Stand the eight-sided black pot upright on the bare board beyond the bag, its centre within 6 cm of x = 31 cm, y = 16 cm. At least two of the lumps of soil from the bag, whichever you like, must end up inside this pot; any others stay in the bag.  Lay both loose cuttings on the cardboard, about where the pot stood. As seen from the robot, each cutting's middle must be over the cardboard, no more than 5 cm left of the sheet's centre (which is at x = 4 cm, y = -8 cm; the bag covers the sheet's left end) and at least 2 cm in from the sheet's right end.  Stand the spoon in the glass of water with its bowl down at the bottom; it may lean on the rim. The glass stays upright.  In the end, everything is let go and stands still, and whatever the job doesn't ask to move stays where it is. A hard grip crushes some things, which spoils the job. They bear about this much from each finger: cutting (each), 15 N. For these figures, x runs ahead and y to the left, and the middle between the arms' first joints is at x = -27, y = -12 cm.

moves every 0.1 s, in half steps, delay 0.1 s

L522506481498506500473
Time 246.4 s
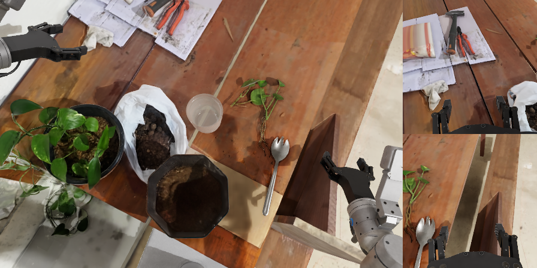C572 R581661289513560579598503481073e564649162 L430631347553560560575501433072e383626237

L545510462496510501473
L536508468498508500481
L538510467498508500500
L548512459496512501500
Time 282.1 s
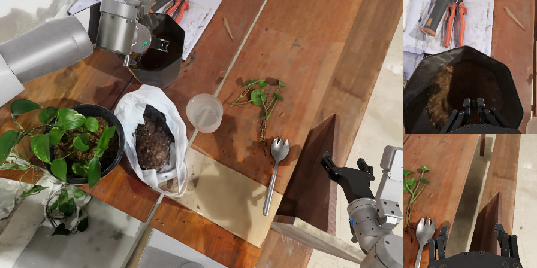C572 R581661289513560579598503481073e564649162 L471658361514587548595502469013e404581280

L495538526494504499500
L498524517
L497520515496502501500
L501520512
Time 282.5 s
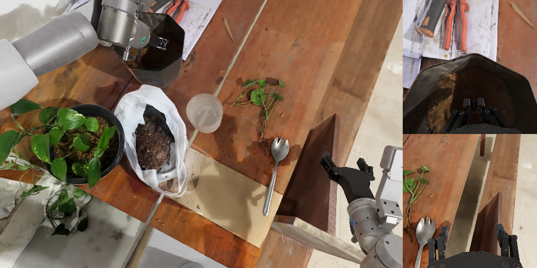C572 R581661289513560579598503481073e564649162 L470664366515589544594500467013e408585282

L496520511498502500500
L496518509
L496516509498502502500
L499514506
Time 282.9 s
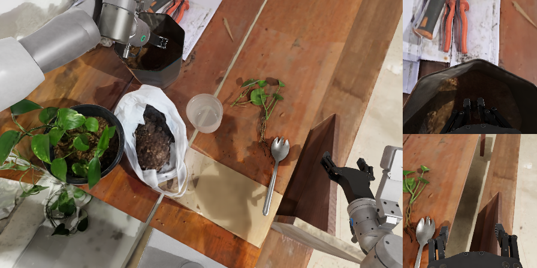C572 R581661289513560579598503481073e564649162 L470667369516589542594500465013e410586283

L497514507496502501500
L497516507
L497510507
L500506500
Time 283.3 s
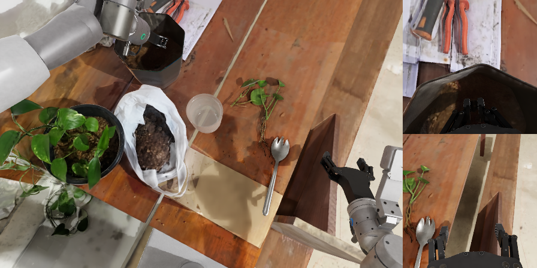C572 R581661289513560579598503481073e564649162 L470669370516590541594499465013e412586284

L500504500
L500504500500502502520
L500504500500502502520
L502504498500500500515
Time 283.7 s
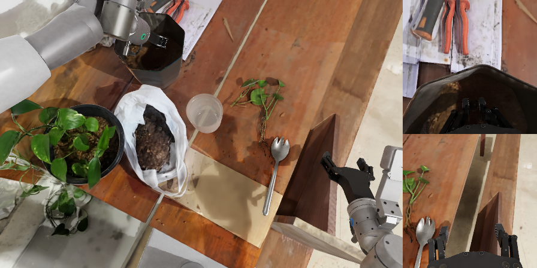C572 R581661289513560579598503481073e564649162 L470669370516590541593500464029e412587284

hold
hold
hold
hold
